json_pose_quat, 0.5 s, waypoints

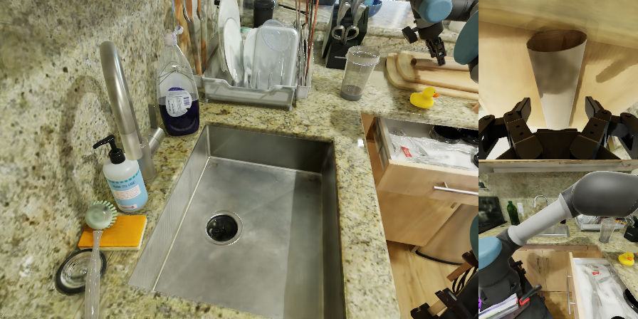R 717 -480 234, -31 -49 -81, 85 -53 0, 70. Camera 57 656 673, 67 -31 -68, -41 -91 2
{"arm": {"position": [0.717, -0.480, 0.234], "rotation": [0.147, 0.832, 0.464, -0.268], "gripper": 0.070}}

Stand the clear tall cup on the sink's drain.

{"arm": {"position": [0.717, -0.416, 0.348], "rotation": [0.112, 0.885, 0.422, -0.162], "gripper": 0.052}}
